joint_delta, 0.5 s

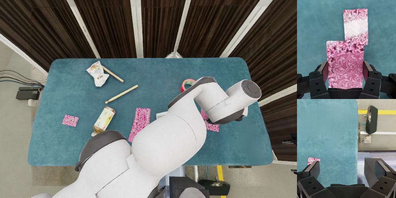R joints -17 -38 -28 -147 -19 111 12, 236 -527 304, -2 -1 -100, -100 -1 2, 85. L joints -46 45 -11 -78 9 122 1, 432 -344 109, -1 0 -100, -97 25 1, 52. Camera 239 -22 846, 35 1 -94, 2 -100 0

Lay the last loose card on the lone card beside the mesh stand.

L453573510556508520440478
